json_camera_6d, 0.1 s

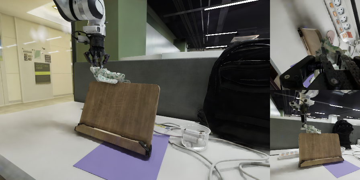R -198 -105 700, -2 99 12, 79 -6 61, 22. Camera 298, 2 -99 -12
{"arm": {"position": [-0.198, -0.105, 0.700], "rotation": [-0.615, -0.109, 0.781, 0.788, -0.060, 0.612], "gripper": 0.022}}

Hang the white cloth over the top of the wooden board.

{"arm": {"position": [-0.203, -0.090, 0.705], "rotation": [-0.614, -0.110, 0.781, 0.789, -0.057, 0.612], "gripper": 0.000}}
